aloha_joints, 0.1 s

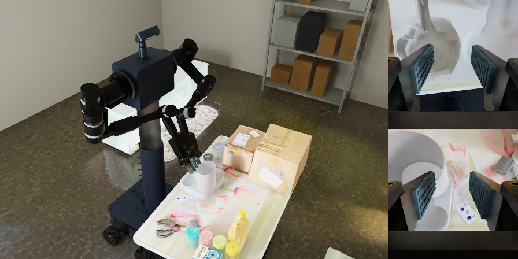R joints -11 51 -112 52 76 72, 438 -165 209, 50 5 -87, 9 -100 0, 41. L joints 29 98 -71 138 -81 99, 360 -13 78, 35 -1 -94, -3 -100 -1, 45. Camera 1215 -1298 1400, -46 68 -56, 83 56 0
[0.499, 1.703, -1.243, 2.413, -1.419, 1.736, 0.54, -0.186, 0.891, -1.952, 0.901, 1.335, 1.261, 0.48]

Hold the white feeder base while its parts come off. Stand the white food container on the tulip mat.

[0.515, 1.730, -1.205, 2.427, -1.403, 1.743, 0.53, -0.195, 0.941, -1.892, 0.894, 1.327, 1.253, 0.50]
